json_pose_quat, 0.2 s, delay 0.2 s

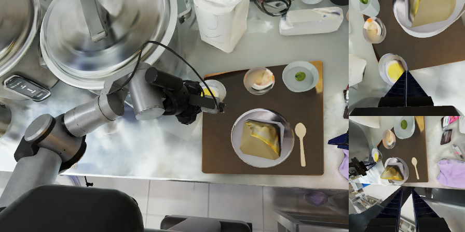R 278 -414 191, 18 47 -86, -21 -84 -50, 26. L 403 -91 77, 12 -41 -90, -95 21 -22, 5. Camera 158 -197 851, 26 24 -93, 6 -97 -23
{"right": {"position": [0.278, -0.414, 0.191], "rotation": [0.255, -0.957, 0.125, -0.060], "gripper": 0.026}, "left": {"position": [0.403, -0.091, 0.077], "rotation": [0.080, 0.596, -0.772, 0.204], "gripper": 0.005}}

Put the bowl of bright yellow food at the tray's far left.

{"left": {"position": [0.446, -0.123, 0.076], "rotation": [0.020, 0.611, -0.761, 0.217], "gripper": 0.000}}
